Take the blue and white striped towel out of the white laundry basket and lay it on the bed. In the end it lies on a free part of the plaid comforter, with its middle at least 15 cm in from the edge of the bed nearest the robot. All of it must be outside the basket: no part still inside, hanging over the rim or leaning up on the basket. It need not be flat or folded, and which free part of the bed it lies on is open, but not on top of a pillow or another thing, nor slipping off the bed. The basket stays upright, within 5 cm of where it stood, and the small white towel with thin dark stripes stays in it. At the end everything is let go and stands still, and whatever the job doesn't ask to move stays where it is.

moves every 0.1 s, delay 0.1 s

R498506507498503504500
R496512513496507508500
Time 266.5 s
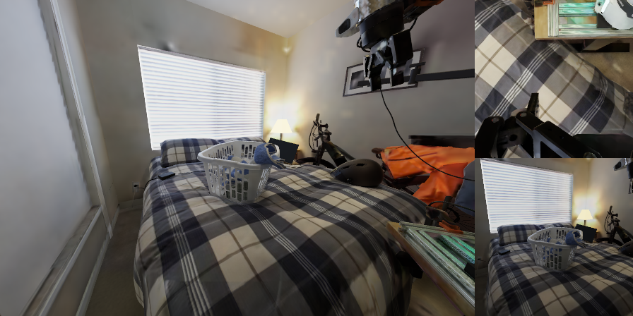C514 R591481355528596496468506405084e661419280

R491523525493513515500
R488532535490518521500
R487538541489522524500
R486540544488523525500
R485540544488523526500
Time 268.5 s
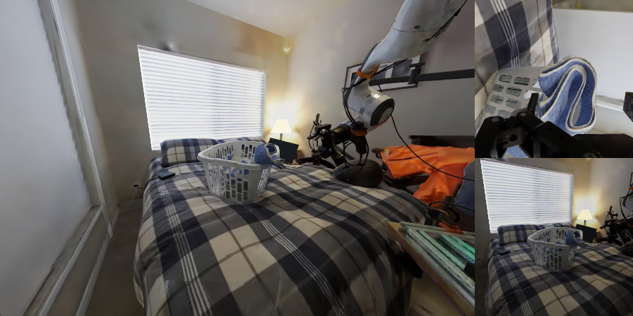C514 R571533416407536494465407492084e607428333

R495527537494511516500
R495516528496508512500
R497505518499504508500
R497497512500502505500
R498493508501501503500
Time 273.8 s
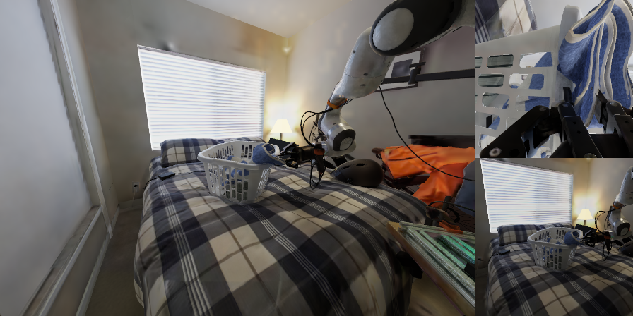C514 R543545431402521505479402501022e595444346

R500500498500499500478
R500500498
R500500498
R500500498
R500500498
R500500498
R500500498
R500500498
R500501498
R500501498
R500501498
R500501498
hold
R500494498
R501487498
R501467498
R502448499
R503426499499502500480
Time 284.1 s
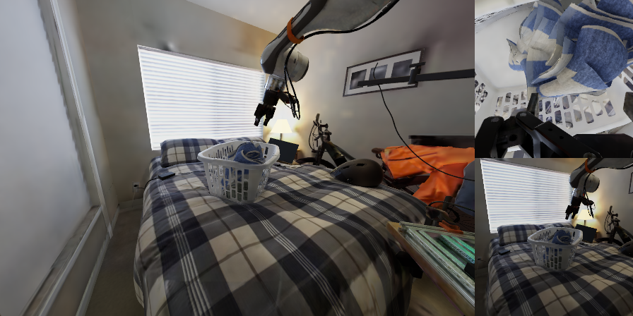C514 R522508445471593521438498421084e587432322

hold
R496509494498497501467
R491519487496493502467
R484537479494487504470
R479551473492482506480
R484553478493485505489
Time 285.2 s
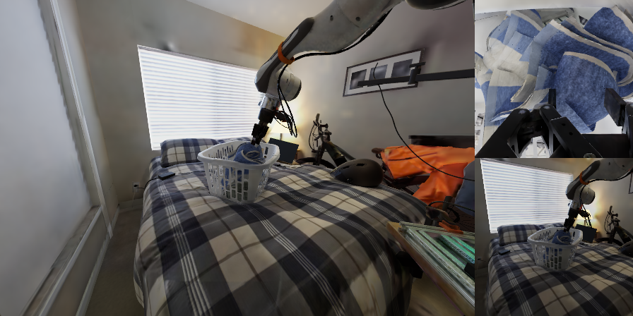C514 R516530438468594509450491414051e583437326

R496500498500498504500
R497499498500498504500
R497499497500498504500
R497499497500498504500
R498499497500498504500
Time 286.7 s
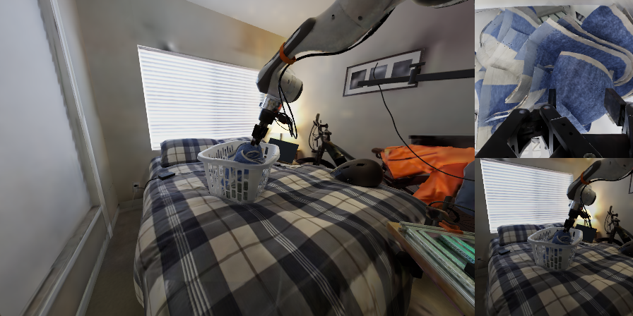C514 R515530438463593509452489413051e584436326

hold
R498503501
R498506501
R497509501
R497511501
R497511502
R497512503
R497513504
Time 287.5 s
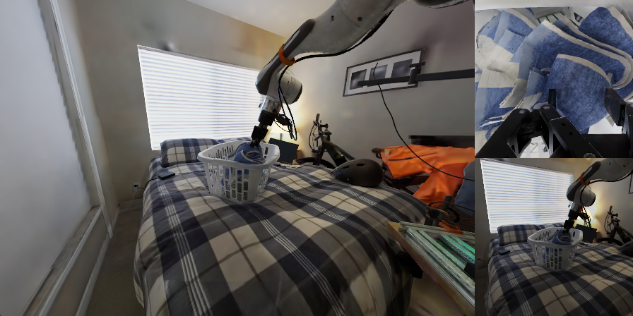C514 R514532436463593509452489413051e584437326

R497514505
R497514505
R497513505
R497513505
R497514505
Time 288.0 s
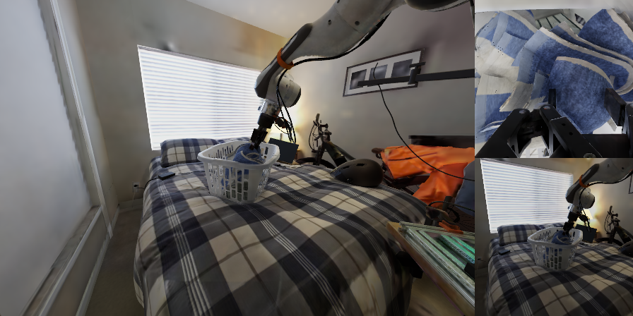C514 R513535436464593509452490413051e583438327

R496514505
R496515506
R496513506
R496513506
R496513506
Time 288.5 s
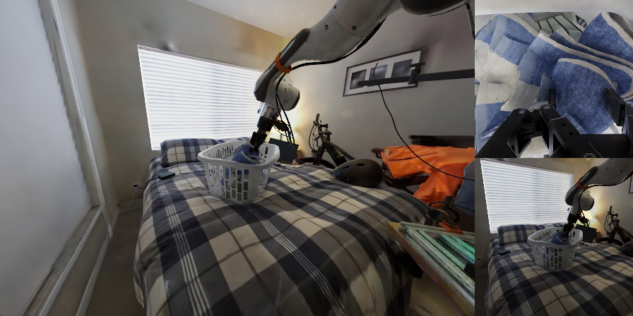C514 R513539436464593509452490413051e582439327

R496514507
R495514507
R495513507
R495513507
R495513507
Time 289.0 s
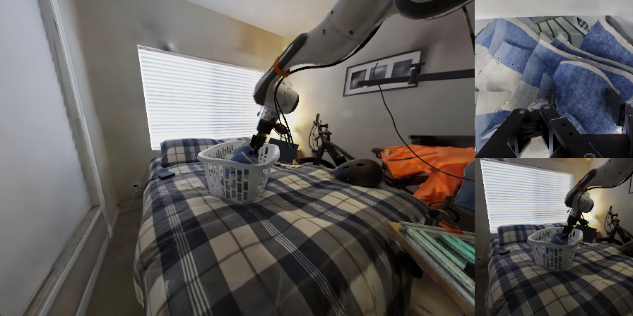C514 R513542436464593509452490413051e581440328

R494514508
R494514508
R494513508
R494513508
R492514507
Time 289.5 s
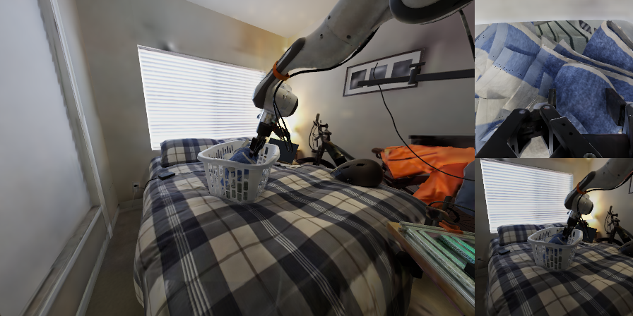C514 R513545437464593509452490413051e580442329

R492515507
R491516507
R491515507
R490515507
R490514507
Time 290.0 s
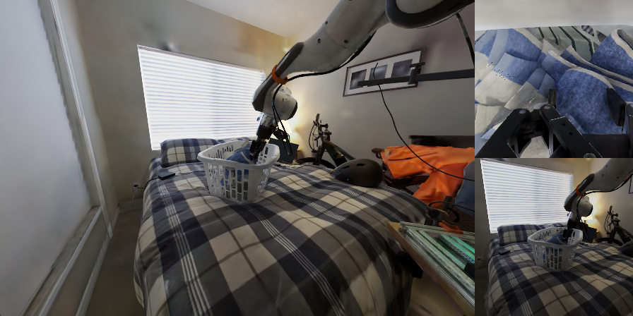C514 R513548437464593509452490413051e579443330

R490515508
R490515508
R491514508
R491514509
R491514509
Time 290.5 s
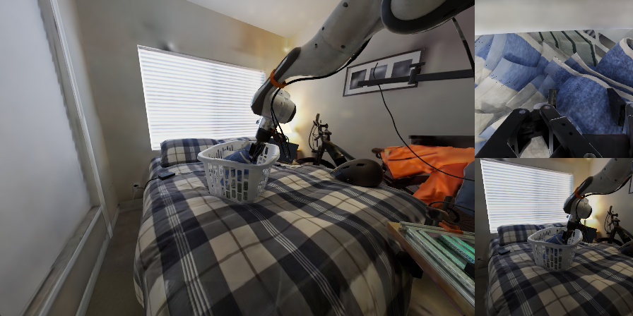C514 R512552437464593509452490413051e578445331

R491514509
R490514509
R490514508
R491513508
R491513508
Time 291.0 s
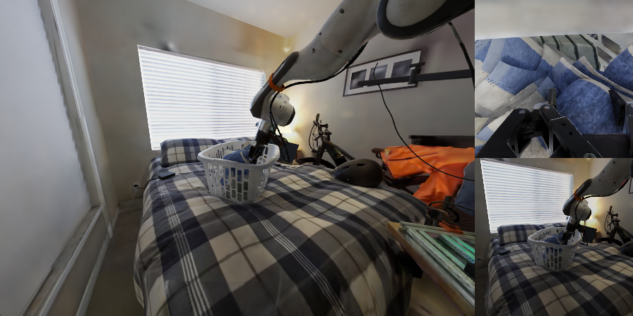C514 R511555437464593509452490413051e578447332

R491511508
R492509508
R492507508
R492506508
R492506508
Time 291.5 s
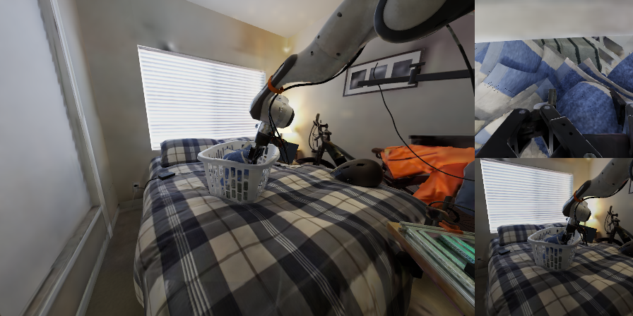C514 R511556437464593509452490413051e577448332

R493505507
R494505507
R496504505
R498502503
hold
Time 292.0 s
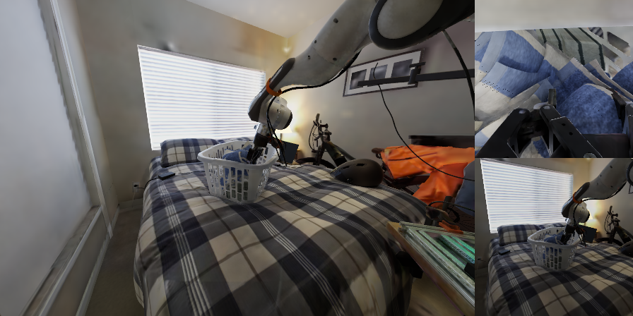C514 R509558439464593509452490413051e576450334

hold
R501498499
R501498498
R501498498
R501498498
R501498498
R501498498
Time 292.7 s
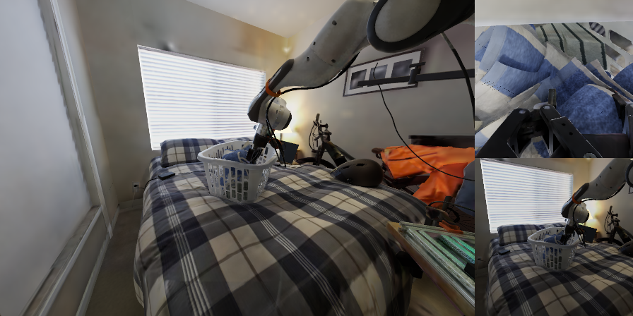C514 R509558440464593509452490413051e576450334

R501498498
R501498498
R501498498
R501498498
R501498498
R501499499
R501499499
R502500499
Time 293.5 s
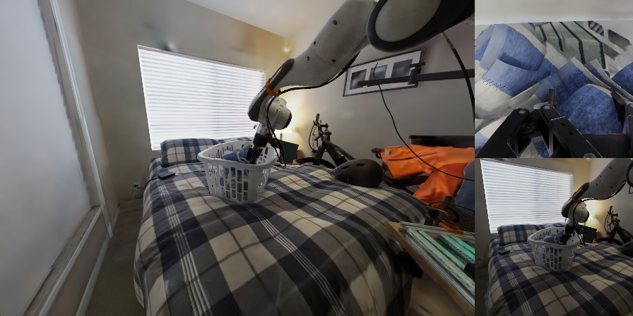C514 R509558439463593509452490413051e576450334

R502500499
R502501499
R502501499
R497501502
R491501504
R481501509
R471502515
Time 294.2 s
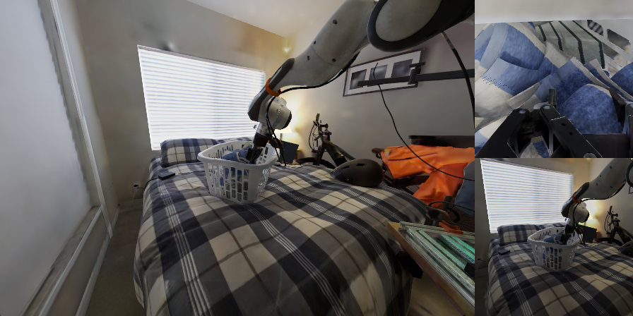C514 R508557439463593509453489413051e576451334

R463503521
R461506526
R474491524501502496500
R487474521502502494500
R503456516502503493500
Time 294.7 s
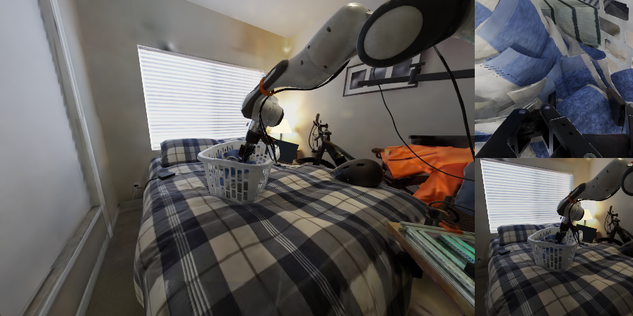C514 R499553443463593508453489412051e574455336

R513443510502503492500
R531445505500503489500
R544451501498503486500
R554463500496503484500
R558473500496503483500
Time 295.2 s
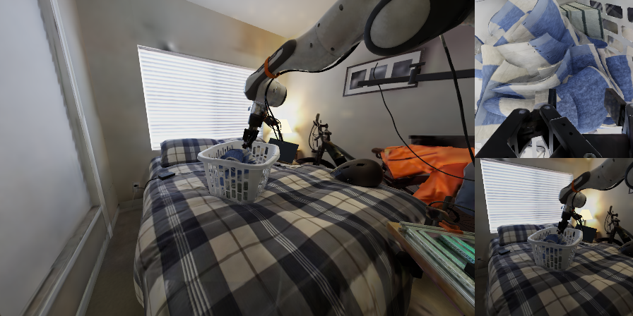C514 R508534447473596508452494412051e578450335

R547483500497503486500
R535490500498503489500
R519497500499503492500
R509501500500503494500
R503503500500503496500
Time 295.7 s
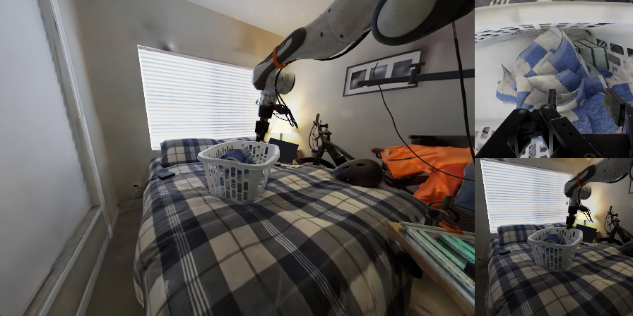C514 R523526446486599504451496413051e581445335

R501503501501503497500
R500503502501503497500
R500503502501502497500
R499502502501502497500
R497502501
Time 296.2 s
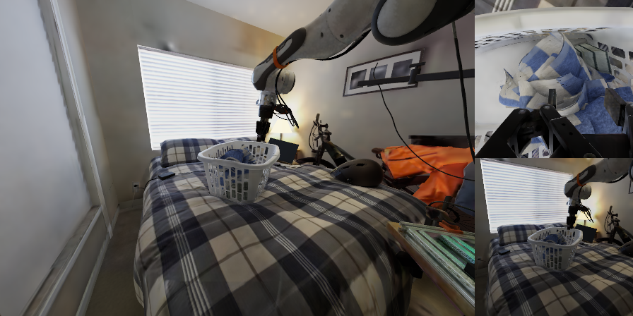C514 R524526446487599504450497414051e581445335

R496502501
R497502502
R498502502
R500501502
R500500502
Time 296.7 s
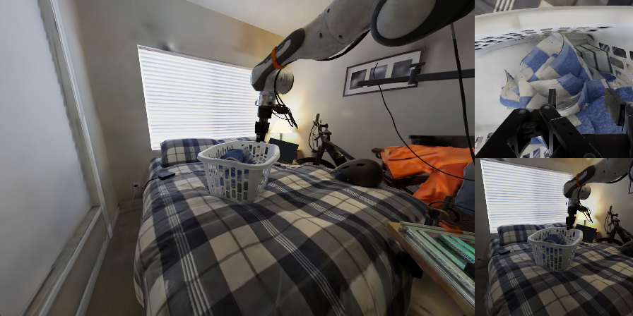C514 R523527446489599504449498414051e581446335

hold
R501499501
R502500501
R502500501
R502500501
hold
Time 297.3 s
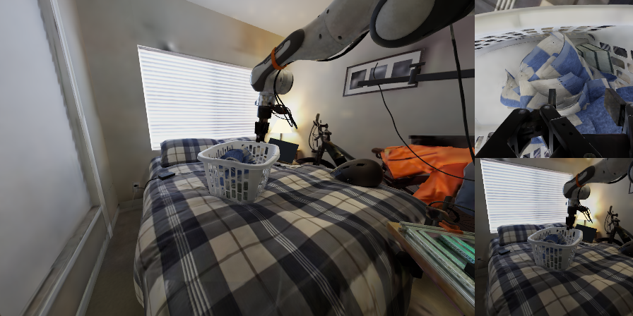C514 R523527447489599505449498414051e581446335

hold
hold
hold
R502504505501499502533
R504509510502499503533
R507517520503499506530
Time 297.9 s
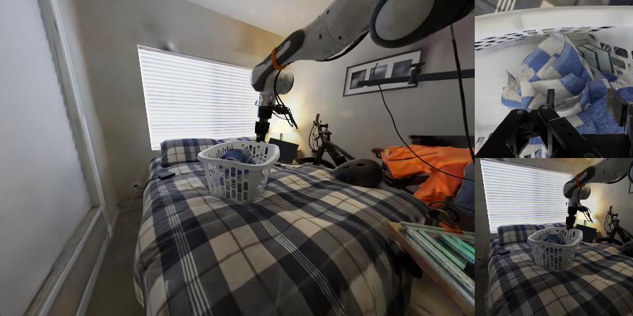C514 R524527447489599505448498414059e581446336

R508524528505499509521
R506524526505499510512
R504521520504499509500
R500512511503498507500
R495505504502498506500
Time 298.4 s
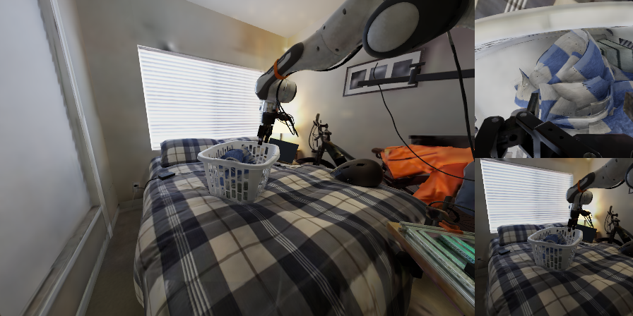C514 R529535456484598508448499415084e582449339

R493501500502498505500
R493500500502498505500
R494500500502499504500
R495500500501499504500
R497501498501499503500
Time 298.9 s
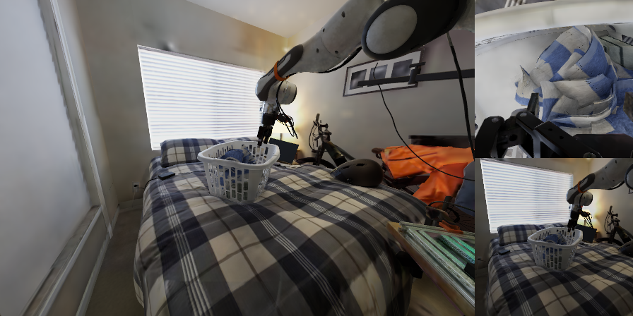C514 R528535457482598509448499414084e582449340

R499501498
R500500497
R501498497
R500496497
R500497498
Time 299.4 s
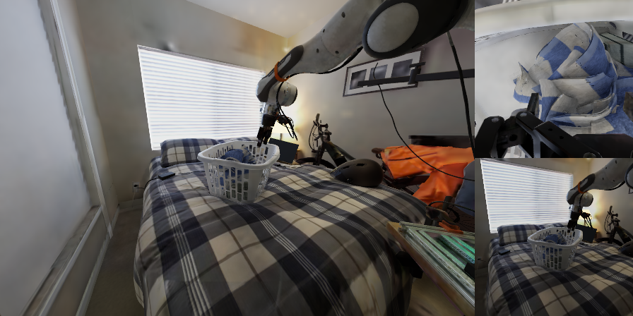C514 R527536457480597510449498414084e582449340

R500498498
hold
hold
hold
hold
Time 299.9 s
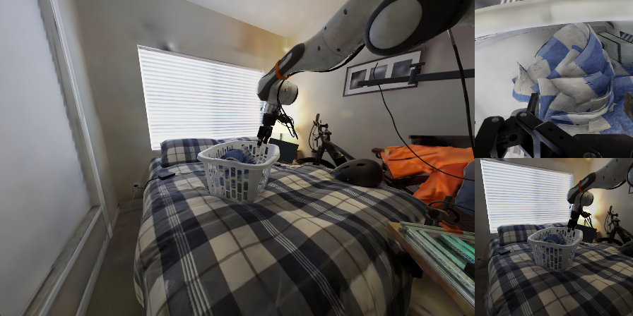C514 R527535456479597509449498414084e583448339

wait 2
R499507498499505498460
R497513495498509497460
R494524490495518494460
R491534487494525491470
R492542488494527489480
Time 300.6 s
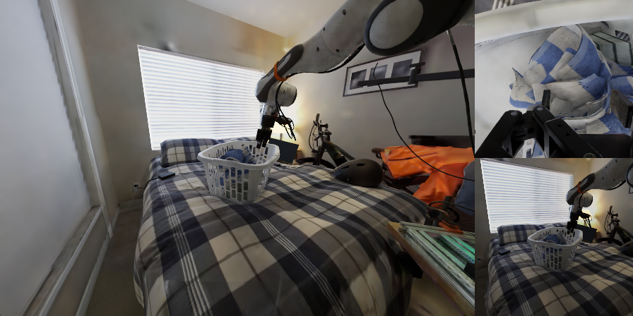C514 R525538453481598508442495419057e581449339

R493546491494526488489
R496545497496518490500
R498543504498511492500
R501533508500506494500
R500525509501504496500
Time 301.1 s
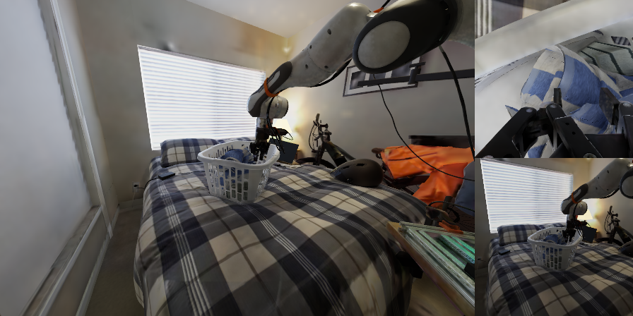C514 R522554447490599504425495434041e575456338

R499514510501504498500
R497507510501503499500
R497503510501503499500
R497502510501503499500
R497503509501503499500
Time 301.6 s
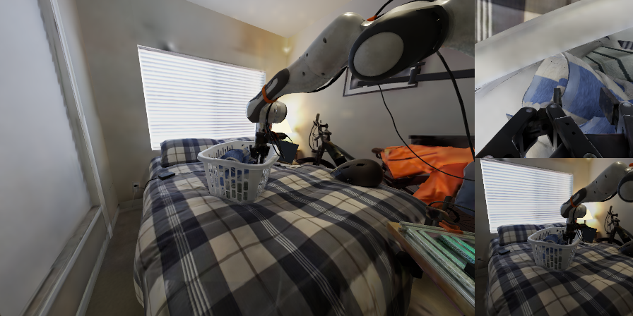C514 R523558448492600504424497435041e574459339

R498503509501503499500
R499503508
R499503506
R500502503
hold
